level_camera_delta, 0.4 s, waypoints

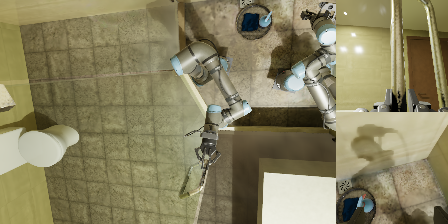R 413 1384 272, 9 87 49, 98 2 -20, 88. L -94 1011 -496, -8 -48 -87, -100 0 10, 23. Camera 2000, -27 94 -21, 96 27 0

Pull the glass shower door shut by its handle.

L504501503500499500499
